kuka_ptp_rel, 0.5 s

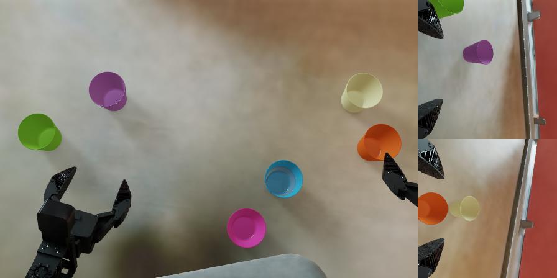R joints 25 -7 -29 -137 8 48 53, 377 -339 189, 76 28 -59, 35 -94 -1, 92. L joints 58 14 5 -144 11 26 1, 279 233 147, 82 -12 -56, -16 -99 -2, 92. Camera 186 16 1046, 19 2 -98, 9 -100 0

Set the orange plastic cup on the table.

R: PTP_REL {A1 2.80, A2 -6.72, A3 2.18, A4 9.49, A5 -7.50, A6 -10.16, A7 -5.03}
